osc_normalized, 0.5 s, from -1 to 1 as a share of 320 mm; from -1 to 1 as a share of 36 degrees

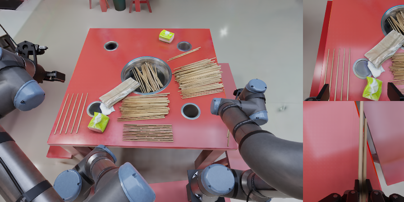R 334 -504 68, 0 0 -100, -37 -93 0, 13. L 378 361 419, 47 -1 -88, -2 -100 0, 88. Camera -116 -46 989, 54 -1 -84, -4 -100 -2

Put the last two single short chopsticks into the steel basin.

[0.003, -0.001, -0.003, 0.000, 0.000, 0.000, 1.00, 0.000, 0.000, 0.000, 0.000, 0.000, 0.000, -1.00]
